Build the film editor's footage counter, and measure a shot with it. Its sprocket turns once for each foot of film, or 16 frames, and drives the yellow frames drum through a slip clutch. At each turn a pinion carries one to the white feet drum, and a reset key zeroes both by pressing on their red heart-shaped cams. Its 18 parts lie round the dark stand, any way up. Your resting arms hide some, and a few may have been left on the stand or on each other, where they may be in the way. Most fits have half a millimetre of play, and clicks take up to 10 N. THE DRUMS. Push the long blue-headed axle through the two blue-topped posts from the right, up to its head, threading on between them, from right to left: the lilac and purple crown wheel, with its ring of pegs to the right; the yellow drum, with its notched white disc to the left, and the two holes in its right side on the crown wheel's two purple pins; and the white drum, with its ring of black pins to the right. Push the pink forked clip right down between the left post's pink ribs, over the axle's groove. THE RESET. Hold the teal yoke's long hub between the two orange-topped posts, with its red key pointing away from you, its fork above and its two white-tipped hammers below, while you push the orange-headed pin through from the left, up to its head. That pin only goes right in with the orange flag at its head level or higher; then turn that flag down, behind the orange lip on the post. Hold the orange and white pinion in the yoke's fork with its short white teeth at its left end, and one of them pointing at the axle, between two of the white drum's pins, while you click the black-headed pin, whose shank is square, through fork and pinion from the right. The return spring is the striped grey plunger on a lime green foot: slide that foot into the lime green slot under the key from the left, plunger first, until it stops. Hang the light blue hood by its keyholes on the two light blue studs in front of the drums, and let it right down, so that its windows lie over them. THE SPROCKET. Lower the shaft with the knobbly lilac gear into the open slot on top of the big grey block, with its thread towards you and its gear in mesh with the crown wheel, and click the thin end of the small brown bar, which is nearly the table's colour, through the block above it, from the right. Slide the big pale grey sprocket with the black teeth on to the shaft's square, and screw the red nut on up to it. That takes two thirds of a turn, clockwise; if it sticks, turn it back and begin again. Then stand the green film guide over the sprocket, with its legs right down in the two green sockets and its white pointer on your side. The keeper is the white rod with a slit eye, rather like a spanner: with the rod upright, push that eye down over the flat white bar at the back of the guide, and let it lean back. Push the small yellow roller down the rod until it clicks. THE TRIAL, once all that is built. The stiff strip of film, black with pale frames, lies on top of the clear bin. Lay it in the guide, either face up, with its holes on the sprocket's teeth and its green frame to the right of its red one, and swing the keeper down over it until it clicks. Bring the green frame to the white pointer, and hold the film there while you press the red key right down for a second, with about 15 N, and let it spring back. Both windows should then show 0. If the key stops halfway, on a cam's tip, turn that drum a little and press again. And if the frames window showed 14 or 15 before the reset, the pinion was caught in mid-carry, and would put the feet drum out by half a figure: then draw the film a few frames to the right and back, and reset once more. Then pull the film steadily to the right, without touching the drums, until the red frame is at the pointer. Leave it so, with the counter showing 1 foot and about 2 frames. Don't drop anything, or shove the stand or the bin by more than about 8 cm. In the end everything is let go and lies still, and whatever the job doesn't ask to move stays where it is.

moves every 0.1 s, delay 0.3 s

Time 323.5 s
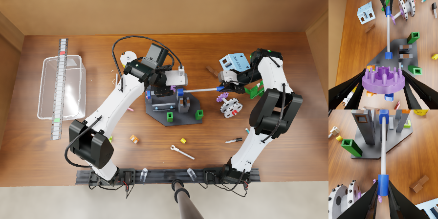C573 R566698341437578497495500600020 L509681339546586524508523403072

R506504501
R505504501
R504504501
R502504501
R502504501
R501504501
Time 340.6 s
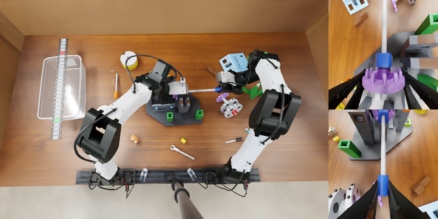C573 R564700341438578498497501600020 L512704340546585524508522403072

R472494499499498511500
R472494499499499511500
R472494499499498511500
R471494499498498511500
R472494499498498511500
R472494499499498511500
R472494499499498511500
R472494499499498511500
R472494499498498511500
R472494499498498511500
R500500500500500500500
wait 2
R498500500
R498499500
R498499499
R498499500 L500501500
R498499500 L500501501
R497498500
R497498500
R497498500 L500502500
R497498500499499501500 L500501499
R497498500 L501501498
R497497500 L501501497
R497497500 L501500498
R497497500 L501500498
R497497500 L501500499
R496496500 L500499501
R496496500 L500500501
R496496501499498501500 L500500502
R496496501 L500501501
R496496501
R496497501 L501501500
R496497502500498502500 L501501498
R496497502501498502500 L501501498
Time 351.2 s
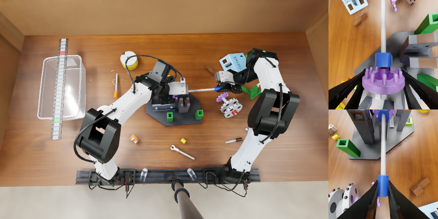C573 R563700342440580497495500600020 L512704340546585524508523403072

R477494495499500505500 L502501498
R477494495499500505500 L501501499
R477494495499500505500 L501500499
R476494495498500505500 L501501500
R476494495498500505500
R476493495499500505500
R476493495499500505500
R476493495499500505500
R476493495499500505500
R476493495499500505500
R476493495499500506500
R476493495499500506500
R476493495499500506500
R476493495499500506500
R476493495499500506500
R476493495499500506500
R476493495499500506500
R476493495499500506500
R500500500500500500500 L500500500
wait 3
R499498500
R499496499
R500494499500501501500
R501492499
R501493499
R501494500
R503496500
R510498500502502498500 L498500500
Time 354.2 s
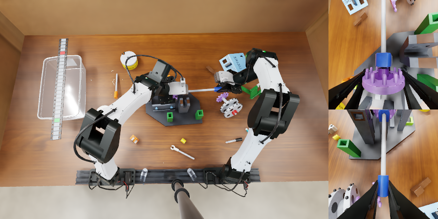C573 R563699341439579496495502600020 L512704340546585524508523403072

R513499500502502497500 L498500500
R513500500501502496500 L498500500
R513500500501502496500 L498500500
R512500500501502496500 L498500500
R511500500501501496500 L498500500
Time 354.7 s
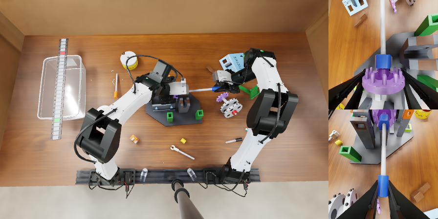C573 R560698341437577495494501600020 L513704339547585524508523403072

R510500500501501496500
R510500500501501496500
R510500499501501496500
R508500499501501497500
R505501498
R501502499
R501503499
R501503499
R501502499
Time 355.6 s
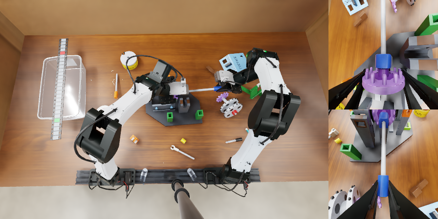C573 R562697341438578497495500600020 L513704340546585524508523403072

R501502499
R501502499
R500502499
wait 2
R497500499499500501500
R494499498498499501500
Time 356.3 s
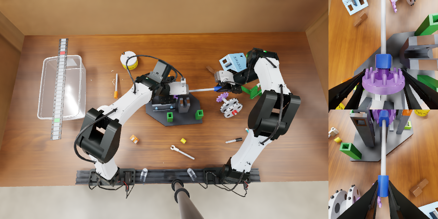C573 R562698341439579497495500600020 L513704340546585524508523403072

R492499498498499502500
R490498498498499503500
R490498497498499503500
R488498497498499504500
R488498497497499504500
R489498497498499503500
R489498497498499503500
R489498497498499504500
R489498497498499504500
R489498498498499504500
R489498498498499503500
R489498498499499503500
R491498499499499503500
R495499499500499503500
R498499500
hold
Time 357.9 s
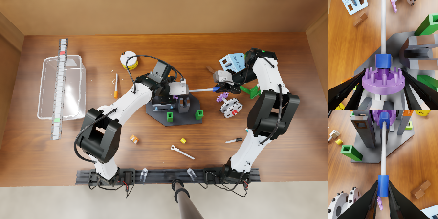C573 R561698340438579495495502600020 L513704339546585524508523403072

R496499501
R494500501501500503500
R493500501501500503500
R491500500501500503500
R489500500501500503500
R489500500
R492499500
R496498500
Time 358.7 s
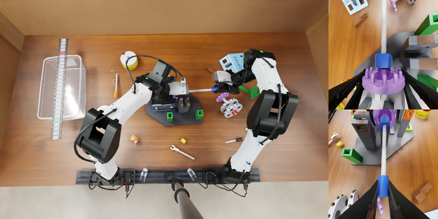C573 R559698340436577495496503600020 L513704340546585524508523403072

R499498501
R499498501
R499498501
R499498501
R499498501
R500498501
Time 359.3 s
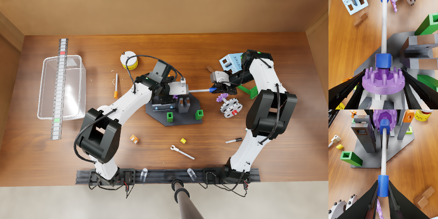C573 R557698340435575495495503600020 L513704340546585524508523403072

R501498501
R503498500
R503499500
R503499500
R503499500
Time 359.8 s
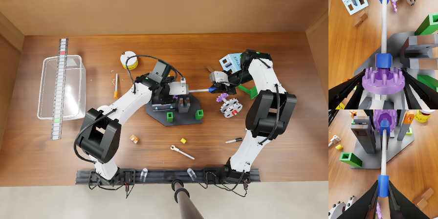C573 R556698340435576495495502600020 L513704340546585524508523403072

R502500501
R502500501
R502500501 L500499500500501500527
R502500501 L500499500500500500527
R502500501 L501499501500500500521
R502500500
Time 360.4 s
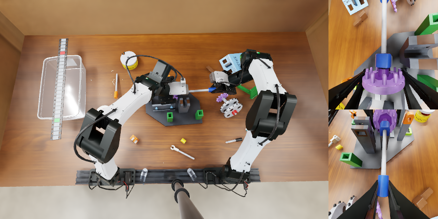C573 R556698340435576495495502600020 L513704339546585524508523403074

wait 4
L495491498
L489483494499500500500
L486472497501497499500
L484462505504493497500
L481458517506486495500
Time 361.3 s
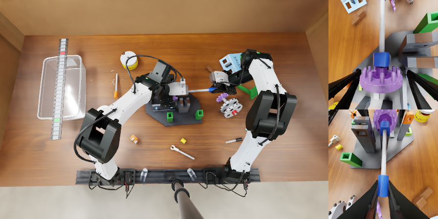C573 R556698340435576496495502600020 L512705338545587521507520402098

L479458524505480494500
L476460528504475493500
L474462528504473493500
L472463529504471493500
L472464530505471494500
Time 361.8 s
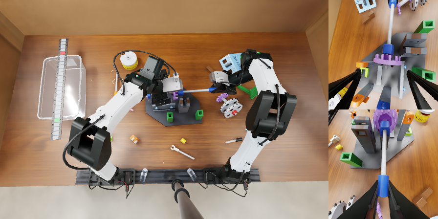C573 R556698340435576496495502600020 L504694340545585528520521404098

L472466531505471493500
L471468531506470493500
L470472531506470493500
L470474531506470493500
L469479530505470493500
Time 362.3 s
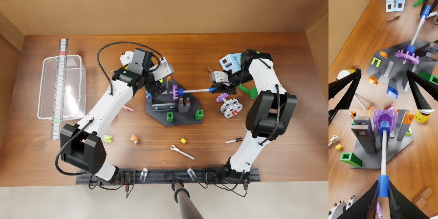C573 R556698340435576496495502600020 L493684350539581545554520418098

L468482530505470493500
L468488530505470493500
L467494531505469494500
L467504530504469494500
L466514529503469494500
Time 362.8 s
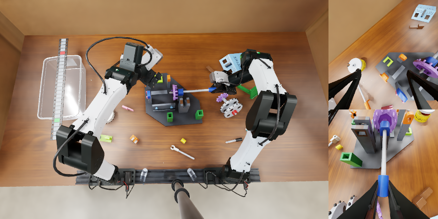C573 R556698340435576496495502600020 L484680358529576558577517439098

L465527527500469494500
L464537524498469494500
L464546521497470495500
L464548520497470495500
L471539512497477497500
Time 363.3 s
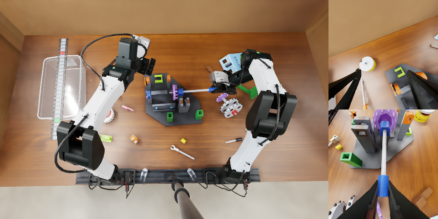C573 R556698340435576496495502600020 L474679369515568572594512469098

L472539511497478497500
L473538512498478497500
L474538511498480497500
L475537509497481498500
L478530507498484499500
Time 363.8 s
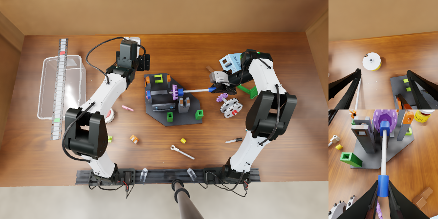C573 R556698340435576496495502600020 L466690376500568573600505496098

L480527507499485500500
L482522507500487500500
L484517506500489500500
L486515505500491501500
L487514506500492501500
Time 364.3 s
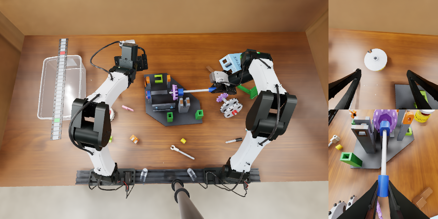C573 R556698340435576496495502600020 L460701379490570571599501512098

L488515506500492501500
L487515506500492501500
L487513507500492501500
L489509506500493502500
L490506506501494502500
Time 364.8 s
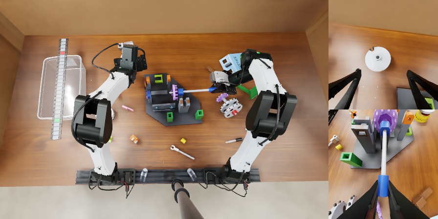C573 R556698340435576496495502600020 L458705379487571569598500519098

L491502506501495502500
L492502506501495502500
L492502506501496502500
L492503505501496502500
L493504503500496502500
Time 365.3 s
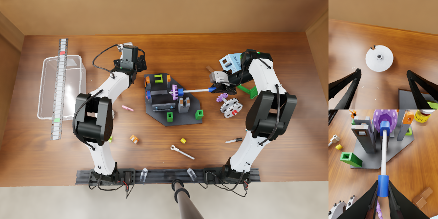C573 R556698340435576496495502600020 L457707380486571569598500521098

L495501503501497501500
L498499502
L499499501
hold
hold
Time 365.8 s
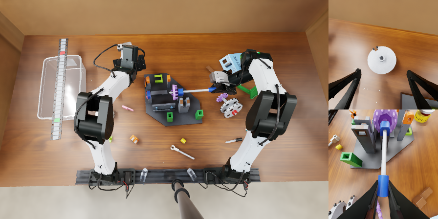C573 R556698340435576496495501600020 L455708381482571568597501524098

hold
L497507508500499500500
L494513514
L494514514500498499500
L495514511
L498510512
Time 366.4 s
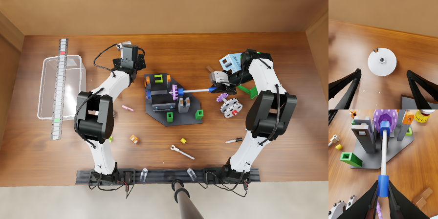C573 R556698340435576496495501600020 L455708382481570569597501525098

L499508512
L499508509
L500506506
L501505506
L501505507
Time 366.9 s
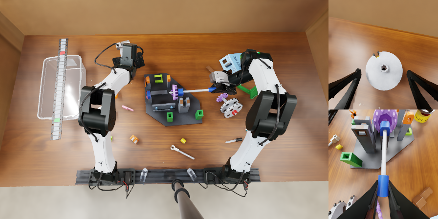C573 R556698340435576496495501600020 L452714388479570568596501528098

L501506507
L501508506
L503505504
L504503502
L505501502
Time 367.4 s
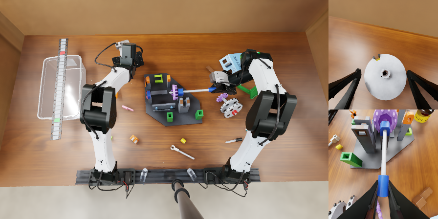C573 R556698340435576496495501600020 L451716390479570568596501529098

L505500502
L505501502
L505501501
L504502500
L503502500
hold
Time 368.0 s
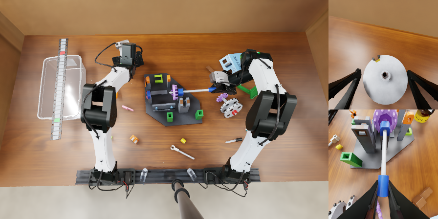C573 R556698340435576496495501600020 L451716390479570569596500529098

hold
hold
hold
L500499500500500501460
L500499500500499501460
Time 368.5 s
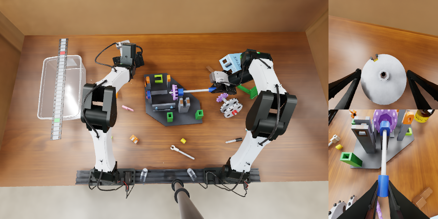C573 R556698340435576496495501600020 L452717390481570568596500527098

L500499500500499501460
L499499500500499501460
L498499500500499501460
L498499500
hold
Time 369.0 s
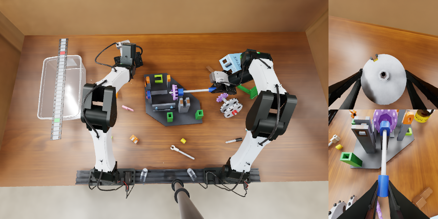C573 R556698340435576496495501600020 L452717390481570568596500527085

L498499500
L498499500
hold
hold
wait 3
L500490497499500499490
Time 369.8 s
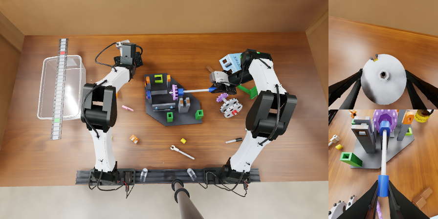C573 R556698340435576496495501600020 L451717391480570568596501528085

L500481494497499499490
L505470489496497495490
L510459485496495490490
L516448480496491484490
L523437481499489479490
L530426484503487475490
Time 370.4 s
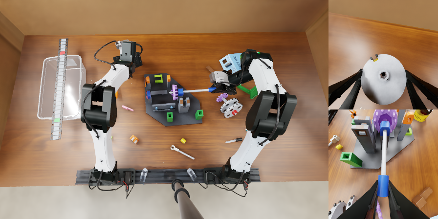C573 R556698340435576496495501600020 L450716387478576561596504529085

L527434495508491479490
L528435494507490478490
L528441486502489477490
L531441479500488475490
L534437482502487473490
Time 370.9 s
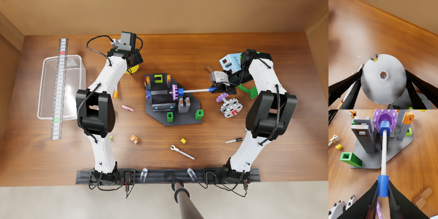C573 R556698340435576496495501600020 L455702377485587547589492544085

L535435481502486472490
L534440481502486472490
L535445479501486472490
L535452477499486472490
L535455476498487471490
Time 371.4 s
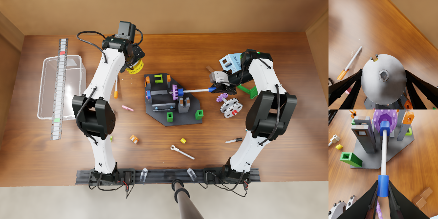C573 R556698340435576496495501600020 L464689368498593536576478561085

L535460476498487471490
L535462474498487471490
L535467472497487471490
L535476467494488471490
L536486466492488471490
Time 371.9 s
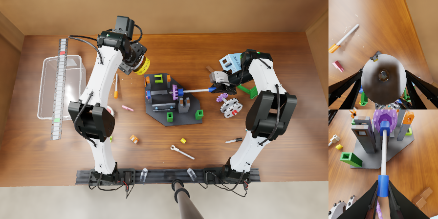C573 R556698340435576496495501600020 L472681361515594531558466574085

L535492465491489470490
L535496464490489470490
L534496463489489470490
L534498462489489470490
L534500461488490470490
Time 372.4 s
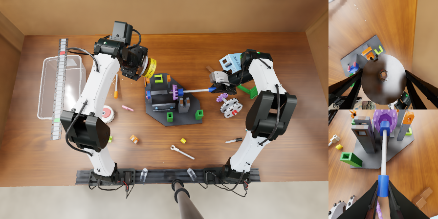C573 R556698340435576496495501600020 L481679353535589530533459585085

L534504459487490471490
L533506459487491471490
L530509460488493474490
L526511462488494477490
L520512469490497482490
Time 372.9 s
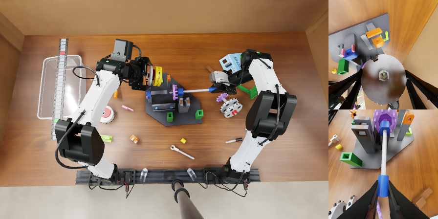C573 R556698340435576496495501600020 L491685344556578530504462592085

L516511474492500487490
L513509479495502490490
L512503482497503491490
L512502482497503492490
L511502483497503493490
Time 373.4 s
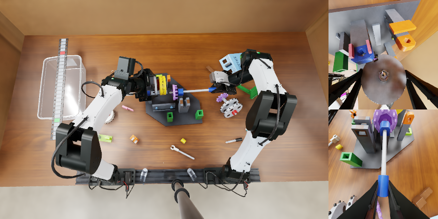C573 R556698340435576496495501600020 L495693338563572529491469595085

L511503483496504493490
L511504483496504494490
L511505483496504494490
L510507483496504494490
L510508483496504494490
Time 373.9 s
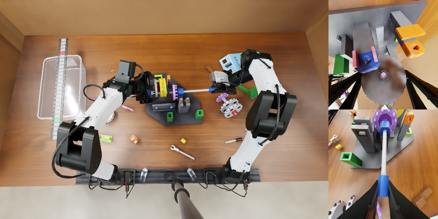C573 R556698340435576496495501600020 L495696337564571529490470595085

L510505484496504494490
L510503485496504494490
L511502485496504494490
L511502485496504494490
L511502485496504494490
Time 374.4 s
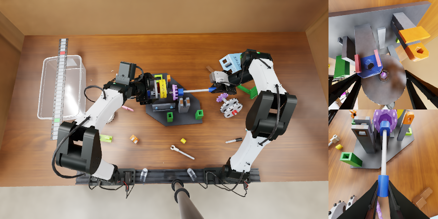C573 R556698340435576496495501600020 L495698336564571529490470595085

L509501487497503495490
L507498492498502496490
L504496496499501497490
L502495499
L501496500
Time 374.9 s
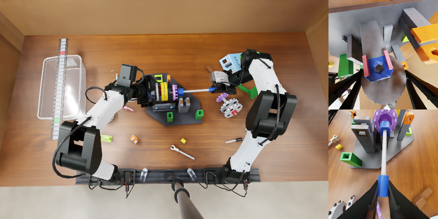C573 R556698340435576496495501600020 L497699333567570524492474596085

L500497500
L499497501
L499497501
L499497501
L499497501
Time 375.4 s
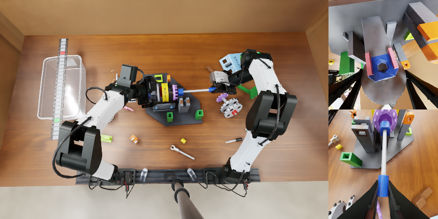C573 R556698340435576496495501600020 L498699332568569523492475597085

L499497501
L499498501
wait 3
L501504501
L502509503502500500490
L504511502
L505514497498500500490
L507513496496500501490
L508512497496499501490
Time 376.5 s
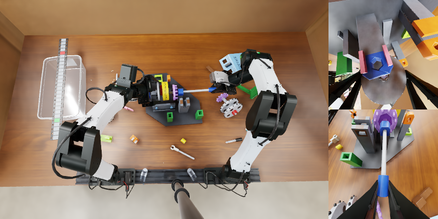C573 R556698340435576496495501600020 L498698334569567527492471595085

L508511499496499501490
L509511499497500501490
L511511499497500501490
L513510499
L515510499497501500490
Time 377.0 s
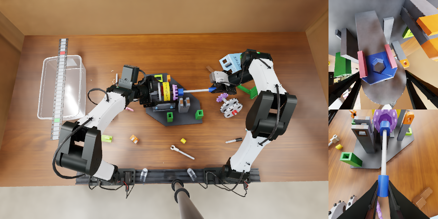C573 R556698340435576496495501600020 L500699334569568527491472595085

L517509498497502499490
L518508498497503499490
L520508498497504498490
L518508498497504498490
R497499501 L516508498497504498490
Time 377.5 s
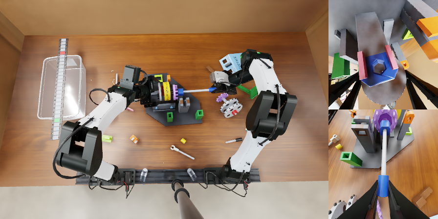C573 R557698340435576496495501600020 L500699334567569528489472595085

R497499501 L513508498497503498490
R497499501 L511507499497503498490
R497499501 L511508498497503498490
R497499501 L511508499497503498490
R497499501 L511508498497503498490
R497499501 L511508498497503498490
R497499501 L511508498497503498490
R497499501 L511508498497503498490
R497499501 L511507498497503498490
R497499501 L511507498498503498490
R497499501 L511506498498503498490
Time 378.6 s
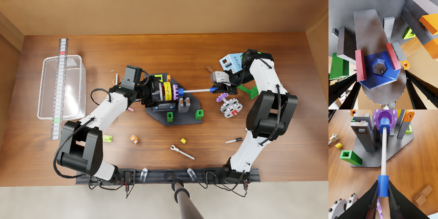C573 R557698340436577496496502600020 L501700334566569528489472595085

R497499500 L511506498498503498490
R497499500 L511506498498503498490
R497499501 L511506498498503498490
R497499500 L510505497498503498490
R497499500 L510504497498503498490
R497499500 L510503497498503498490
R497499500 L510503497498503498490
R497499500 L510503497498503498490
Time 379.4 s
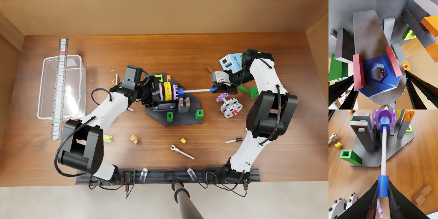C573 R558698340436577496495501600020 L501700334566569528489472595085

R497499500 L510503497498503498490
R497499500 L510503497498503498490
R497499500 L510503497498503498490
R497499500 L510503497498503498490
R497499500 L510503497498503498490
R497499500 L507503496497504498490
R497499500 L504504494496504498490
R497499500 L505504495496504498490
R498499500 L502502495497504498490
R503501500 L496499499498502500490
R504501500 L493499499
R504501500 L491498500
R504501500 L491498500
R504501500 L493498500
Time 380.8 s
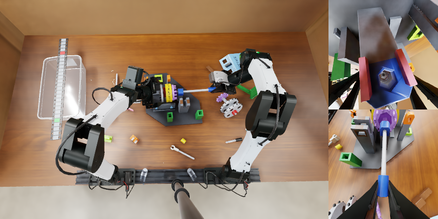C573 R556698340436576496494501600020 L502702333568569524491475596085

R504501500 L495498500
R504501500 L495498500
R503501500 L496498500
R502501499 L496498500
R502501499 L497498501
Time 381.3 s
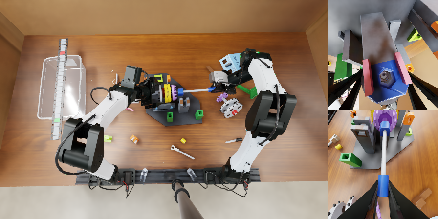C573 R556698340435576496494501600020 L501702333568570523491476597085

R502501499 L498498502
R502501499 L499498502
R502501499 L500499502
R502501499 L500499502
R502501499
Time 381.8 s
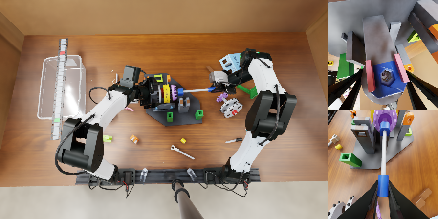C573 R556697340435576496494501600020 L500701332568570522492477597085

R502501499
R502501499
R502501499
R502501500 L499500503
R502501500 L499501504
R502501500 L500501503
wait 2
L499501501
L499501501
